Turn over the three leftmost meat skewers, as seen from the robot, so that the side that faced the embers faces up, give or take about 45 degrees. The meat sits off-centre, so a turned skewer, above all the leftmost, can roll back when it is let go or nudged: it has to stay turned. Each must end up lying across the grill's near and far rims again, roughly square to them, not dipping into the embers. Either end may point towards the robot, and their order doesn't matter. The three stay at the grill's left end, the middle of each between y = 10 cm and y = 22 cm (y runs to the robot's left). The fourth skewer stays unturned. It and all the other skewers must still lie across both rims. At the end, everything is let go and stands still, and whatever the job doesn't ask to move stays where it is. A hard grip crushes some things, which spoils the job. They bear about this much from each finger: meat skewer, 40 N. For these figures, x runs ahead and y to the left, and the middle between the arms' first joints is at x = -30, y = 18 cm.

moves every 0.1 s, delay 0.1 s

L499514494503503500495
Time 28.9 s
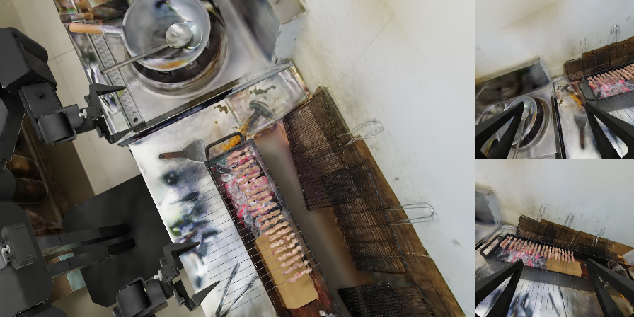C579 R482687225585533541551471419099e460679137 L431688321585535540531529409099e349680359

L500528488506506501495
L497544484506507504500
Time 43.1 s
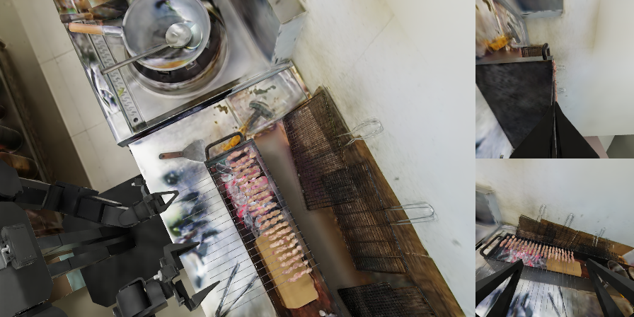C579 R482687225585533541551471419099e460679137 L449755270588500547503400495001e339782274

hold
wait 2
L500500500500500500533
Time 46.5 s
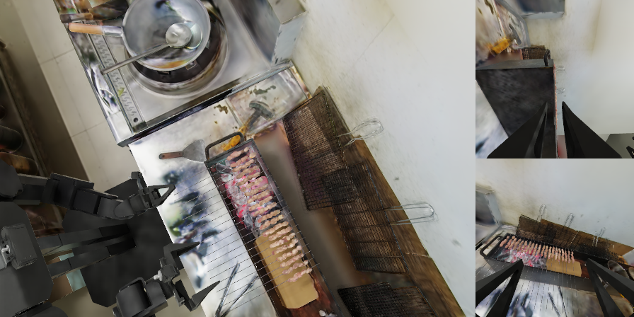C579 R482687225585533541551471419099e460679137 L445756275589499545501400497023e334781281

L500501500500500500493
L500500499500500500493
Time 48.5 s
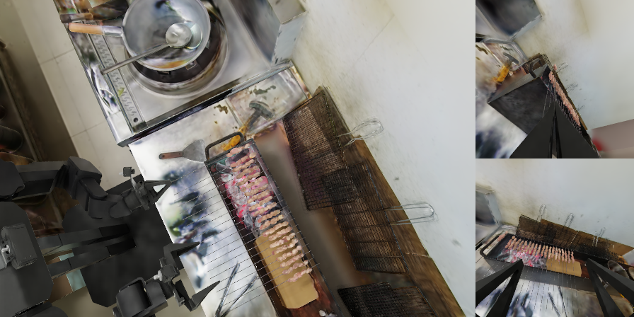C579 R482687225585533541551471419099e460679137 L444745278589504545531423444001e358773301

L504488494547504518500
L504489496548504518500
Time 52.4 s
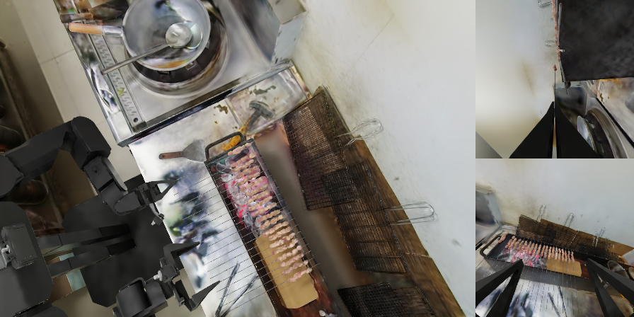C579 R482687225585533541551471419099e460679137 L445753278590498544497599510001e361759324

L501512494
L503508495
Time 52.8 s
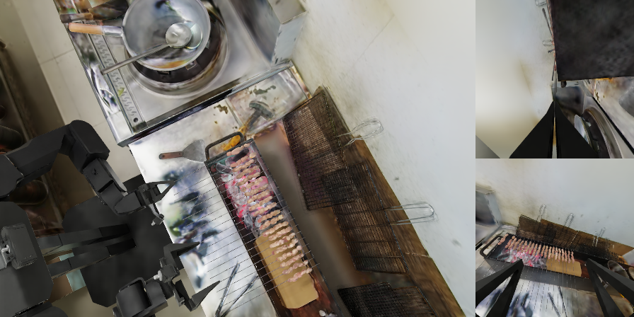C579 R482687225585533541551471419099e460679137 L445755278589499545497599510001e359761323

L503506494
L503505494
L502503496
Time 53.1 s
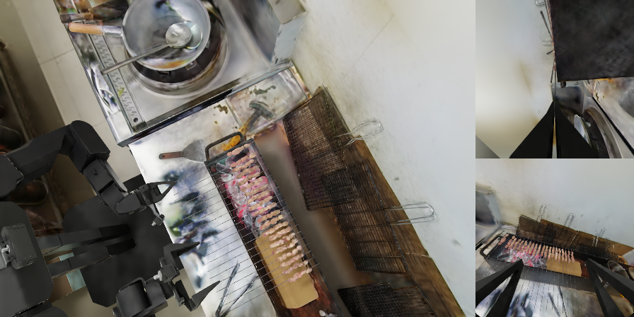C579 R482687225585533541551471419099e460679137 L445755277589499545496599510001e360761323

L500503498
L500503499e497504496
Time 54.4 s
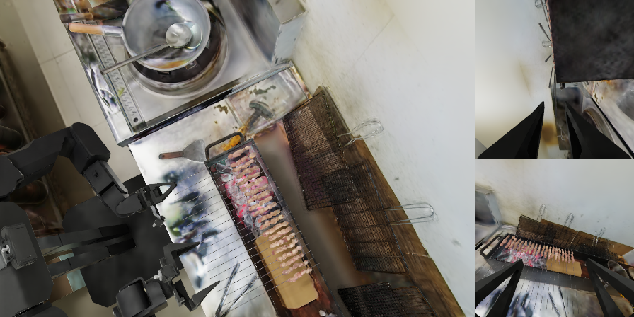C579 R482687225585533541551471419099e460679137 L446756277590499544496599509033e360762321

hold
L502500492498500500500
L505500484497500499500
L507500480497501499500
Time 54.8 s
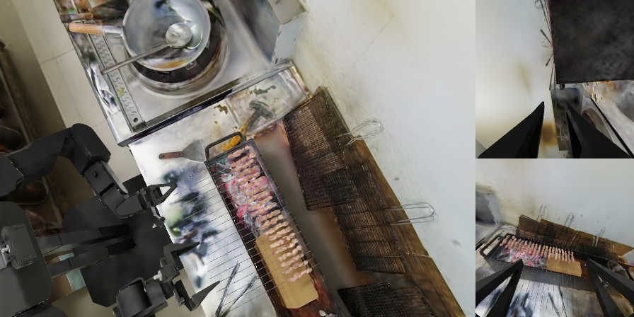C579 R482687225585533541551471419099e460679137 L447756273590500544497600507033e361763319

L505502484498500499500e499514478
L504503488e495514479
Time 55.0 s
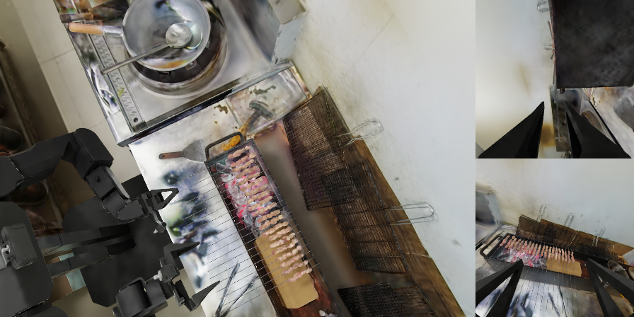C579 R482687225585533541551471419099e460679137 L448754270590497544499600507033e361766315

L501506493497499502500
L502501496499500500495
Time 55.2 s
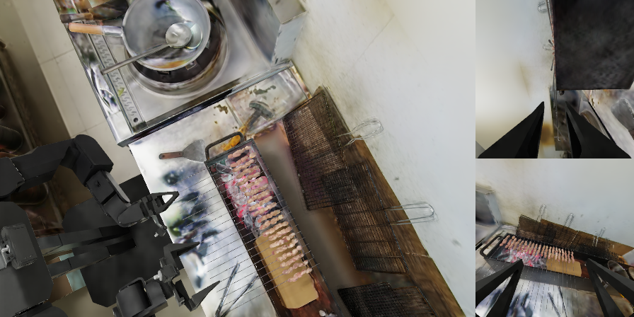C579 R482687225585533541551471419099e460679137 L448756268590500544498600505033e361768312

L503499497499500499495
L504499494e498507487
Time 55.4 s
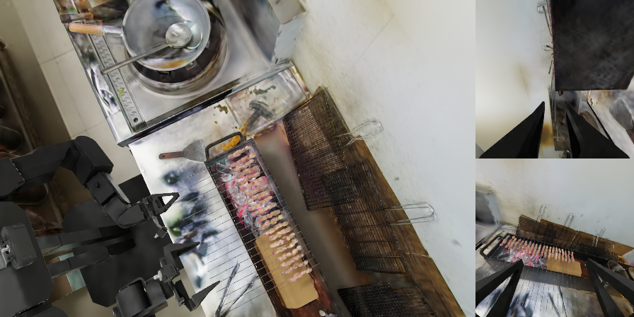C579 R482687225585533541551471419099e460679137 L448756268590500544497600504030e361768311

L504498492e497509484
L501503493497499500500
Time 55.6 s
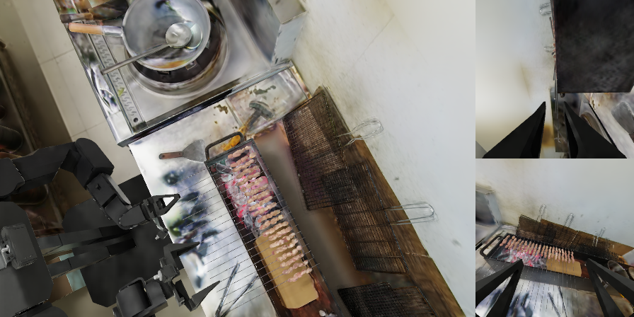C579 R482687225585533541551471419099e460679137 L449756266590500544499600504028e360770308

L502502495
L502501498
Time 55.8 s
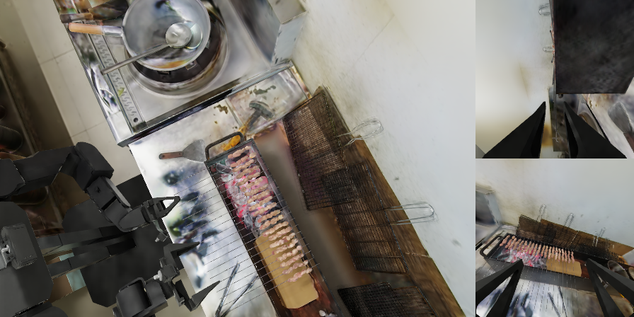C579 R482687225585533541551471419099e460679137 L449756265590500544499600503028e360771306

hold
hold
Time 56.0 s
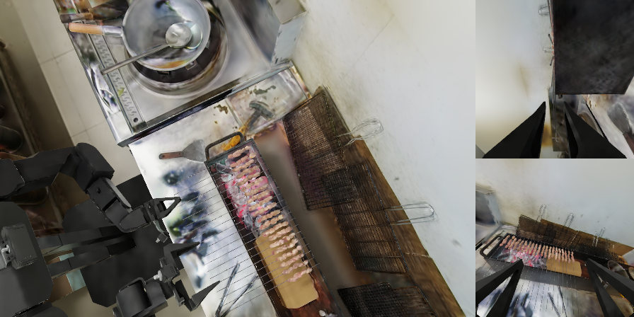C579 R482687225585533541551471419099e460679137 L450756264590500544499600503028e360771305

hold
L500499500500500500495
L500499500500500500495
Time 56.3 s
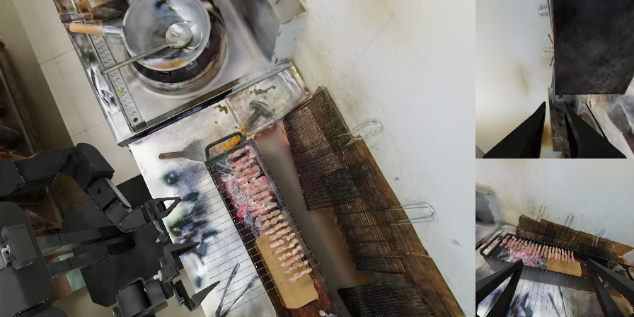C579 R482687225585533541551471419099e460679137 L450756264590500544499600503026e360771305

L500499500500500500493
L500499500500500500493
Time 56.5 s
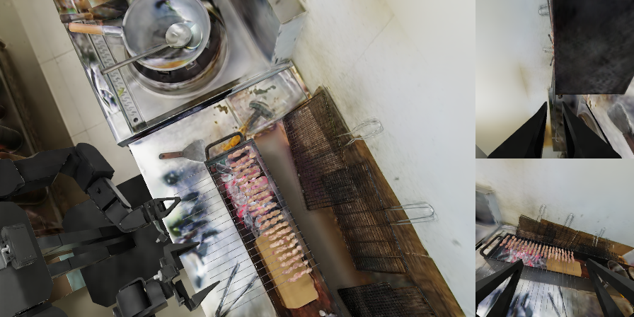C579 R482687225585533541551471419099e460679137 L450756264590500544499600503022e360771305

L500499500500500500493
L500499500500500500493
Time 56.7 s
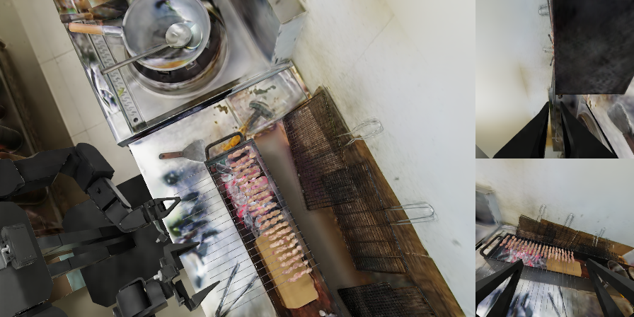C579 R482687225585533541551471419099e460679137 L450756264590500544499600503017e360771305

L501499500500500500494
L500499500500500500495
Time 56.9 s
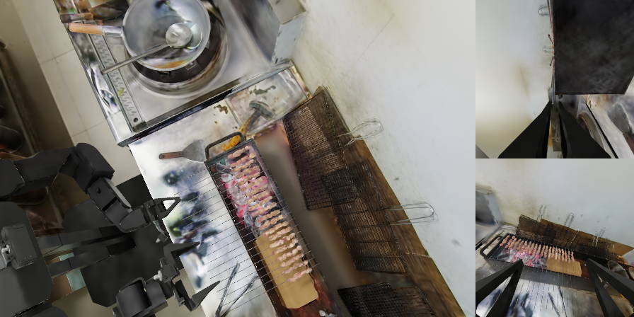C579 R482687225585533541551471419099e460679137 L450756264590500544499600503010e360771305

L500499500500500500495
L500500500500500500495
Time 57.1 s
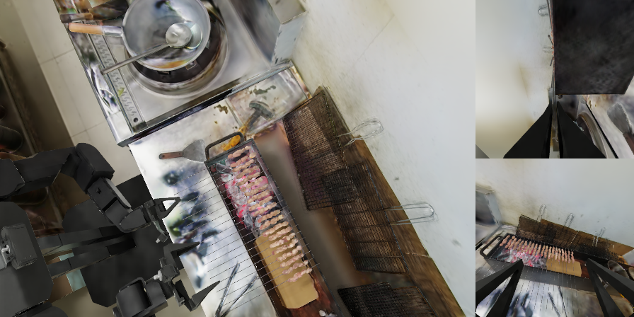C579 R482687225585533541551471419099e460679137 L450756264590500544498600503002e360771305

hold
hold
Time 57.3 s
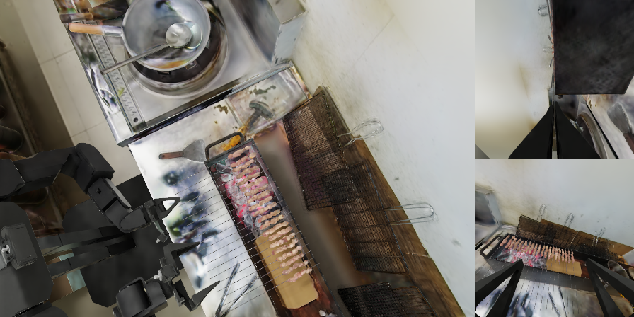C579 R482687225585533541551471419099e460679137 L450756264590500544498600503001e360771305

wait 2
L501494499
L501488497
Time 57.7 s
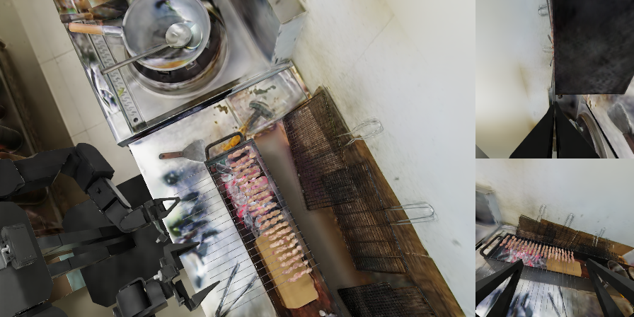C579 R482687225585533541551471419099e460679137 L450756264590500544498600503001e360771305

L501476498
L501465499498501498500
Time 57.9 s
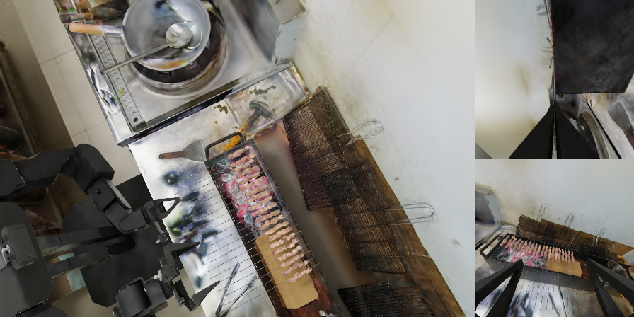C579 R482687225585533541551471419099e460679137 L450755264589502545495600505001e362771304

L503459503491502492500e505501493
L505459505484503489500e501504491
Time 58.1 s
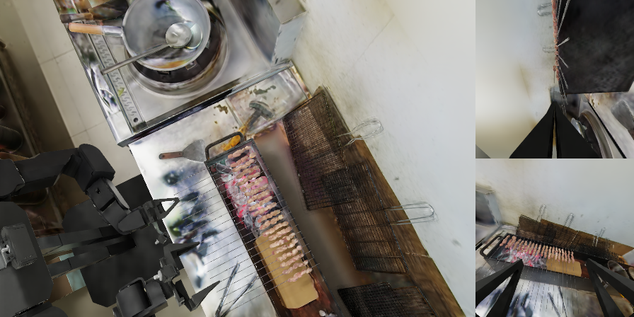C579 R482687225585533541551471419099e460679137 L450749264590501544497600503001e363771304

L501477505470500485500
L497492500458500480500
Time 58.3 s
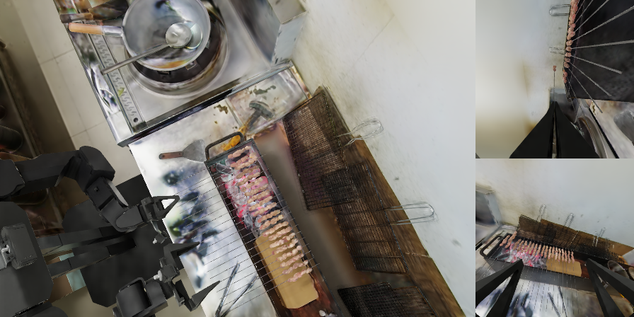C579 R482687225585533541551471419099e460679137 L452739265590496543513597480001e362773300

L496509498455500482500
L500513501457499483500e482512470
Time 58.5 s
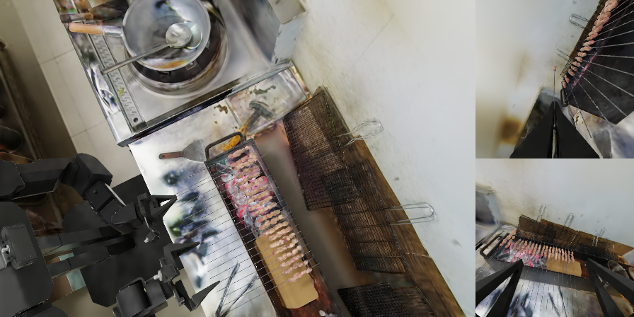C579 R482687225585533541551471419099e460679137 L450738264591497542527581448001e357776293

L502511502457499483500e492508474
L503507500459500481500
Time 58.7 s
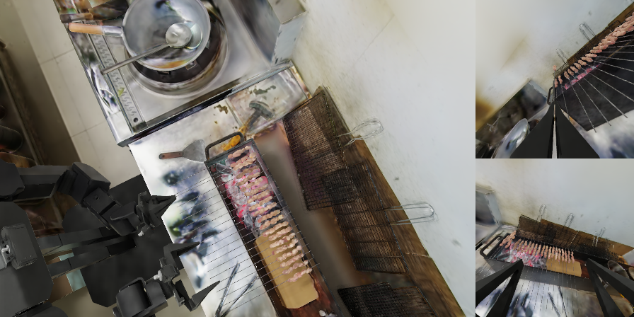C579 R482687225585533541551471419099e460679137 L450739265590498543535561429001e355778288

L501508498458500482500
L500510498457500483500e501503477
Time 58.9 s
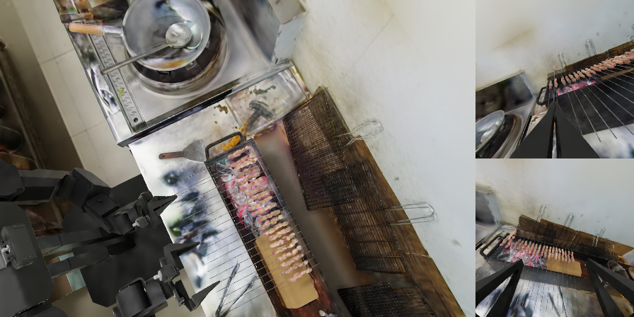C579 R482687225585533541551471419099e460679137 L451740265591498542542520411001e354779281

L500506500458499482500e509499488
L502499497461500480500
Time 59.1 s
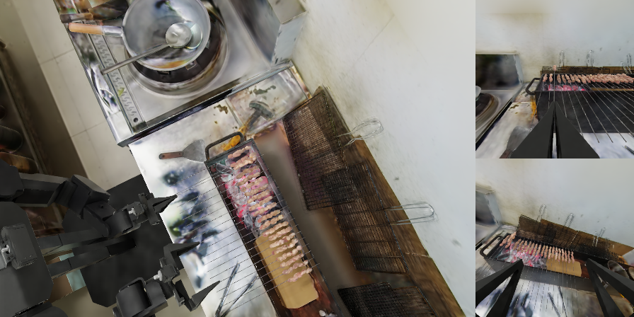C579 R482687225585533541551471419099e460679137 L450743266590501544543483411001e354779277

L501494496459500478500
L497489500457499477500e492502474
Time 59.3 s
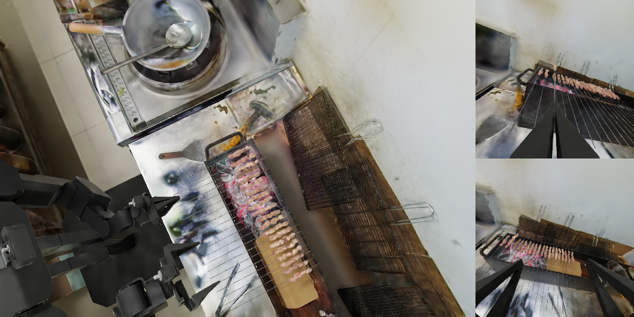C579 R482687225585533541551471419099e460679137 L453743264591500542536451421001e355780273

L493493505456498478500e479504466
L493492508458497478500
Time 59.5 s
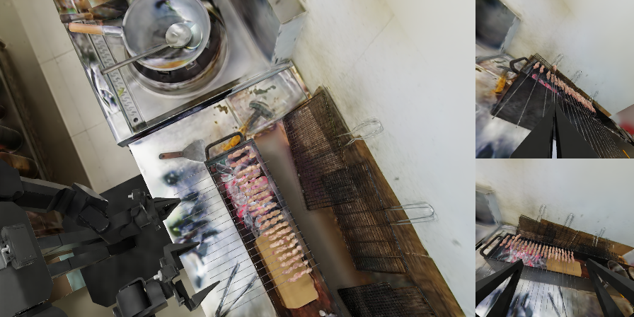C579 R482687225585533541551471419099e460679137 L453743263591500541529429436001e353780268

Re500500500 L493497509474496489500e484501477
L494499509474496490500e487499481
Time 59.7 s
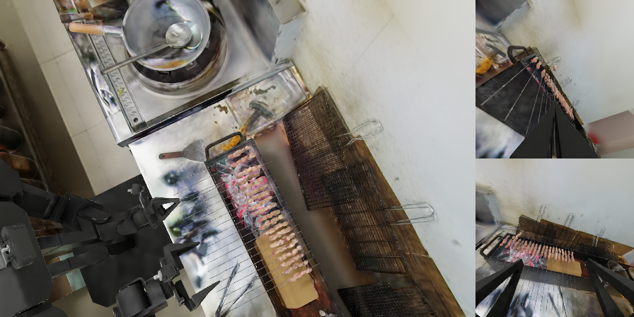C579 R482687225585533541551471419099e460679137 L451744264590503544521409463001e348780261

Re500500500 L499492505483500488500e495500499
Re500500500 L494497512496496497500e498501507
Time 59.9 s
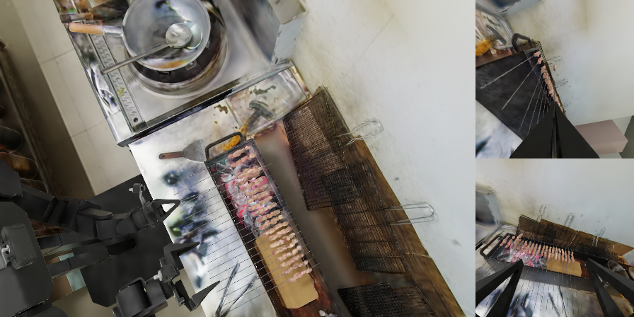C579 R482687225585533541551471419099e460679137 L452742264590500543511403477001e347780258

Re500500500 L497499504e502502515
Re500500500 L498498502e503502519
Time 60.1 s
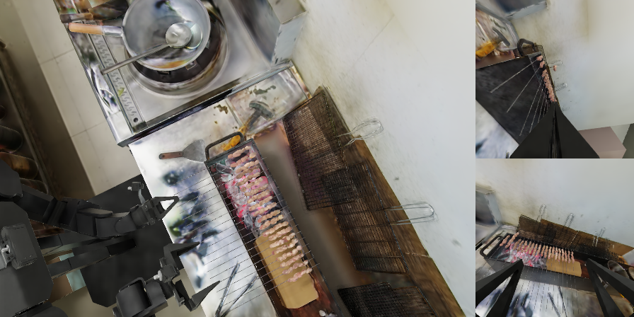C579 R482687225585533541551471419099e460679137 L452742264590501544512403479001e347780259

L498496504484500490500
L498496503484500490500
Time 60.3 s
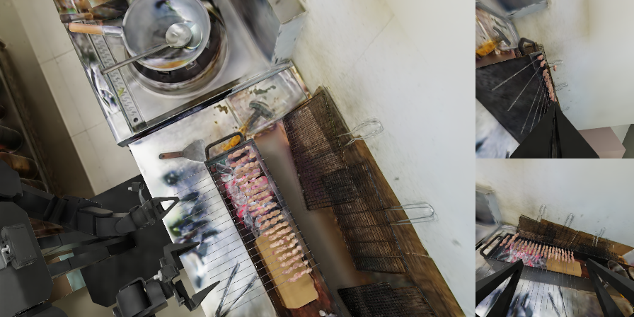C579 R482687225585533541551471419099e460679137 L453740263592497540502401487001e346781259

L494507507493496500500e494500494
L498502502e500501505
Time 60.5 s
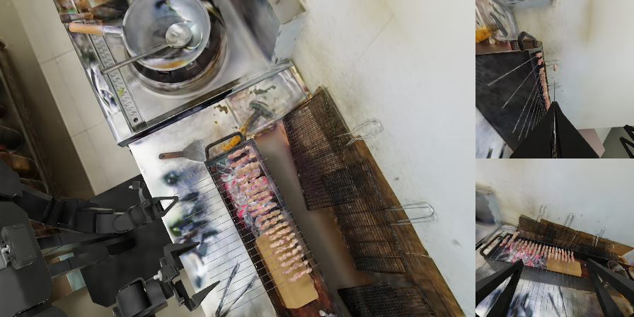C579 R482687225585533541551471419099e460679137 L451742265590500544503400493001e345781258

hold
L500497501
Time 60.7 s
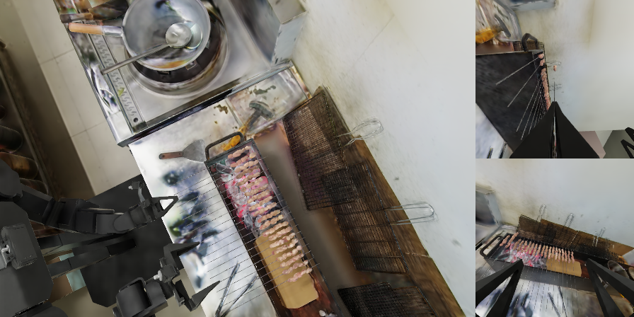C579 R482687225585533541551471419099e460679137 L451742265590500544503400494001e344781258

L500498501
L500498500
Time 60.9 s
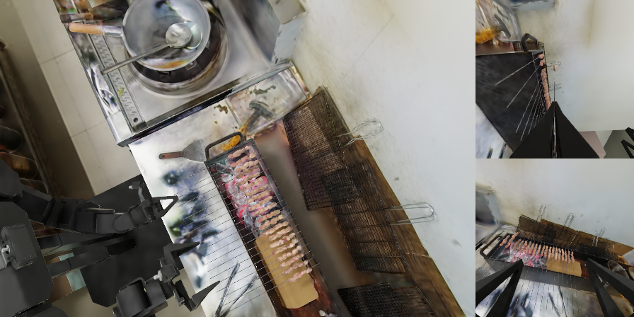C579 R482687225585533541551471419099e460679137 L451742265590500544503400494001e345780258

hold
hold
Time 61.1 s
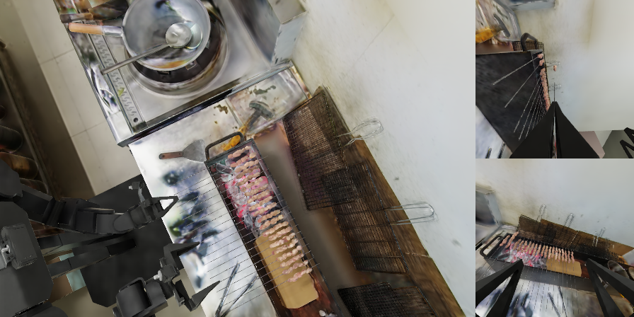C579 R482687225585533541551471419099e460679137 L451741264590500544503400494001e345781258

hold
hold
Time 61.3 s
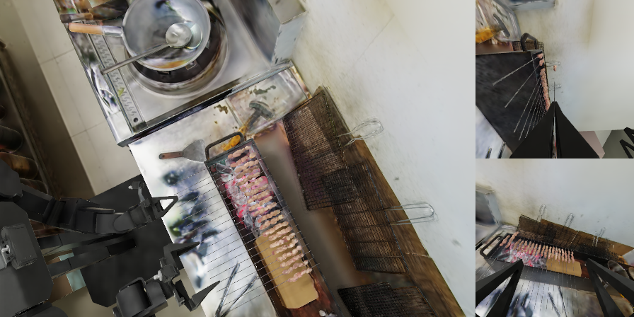C579 R482687225585533541551471419099e460679137 L451741265590500544503400494001e345781258

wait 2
L500512501500498500500
L500521501501497500500
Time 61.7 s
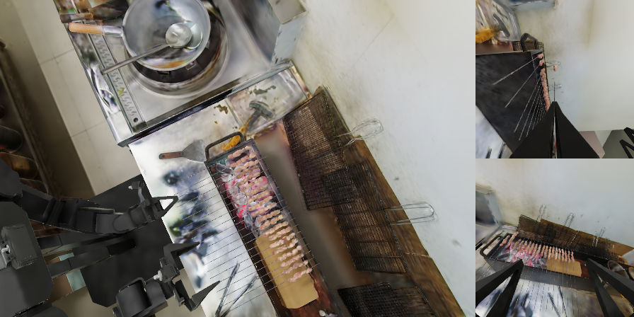C579 R482687225585533541551471419099e460679137 L451740265590498544501400494001e345781259

L502532499501498504500e494502517
L501537498500499506500e494502522
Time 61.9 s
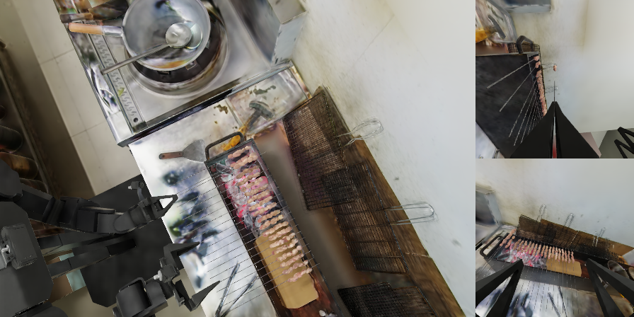C579 R482687225585533541551471419099e460679137 L451744266588498547500400496001e343781262

L502527497503501504500
L504518497
